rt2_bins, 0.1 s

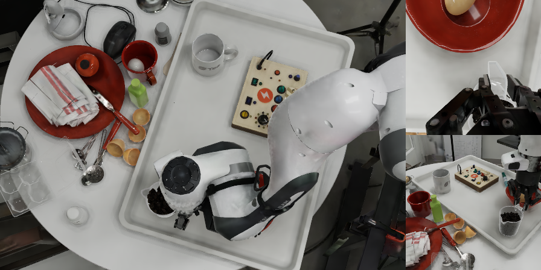R 591 178 88, -1 0 -100, -8 100 0, 26. Camera 485 363 1427, 10 -26 -96, -94 -35 0

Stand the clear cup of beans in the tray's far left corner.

0 128 128 129 128 128 128 255
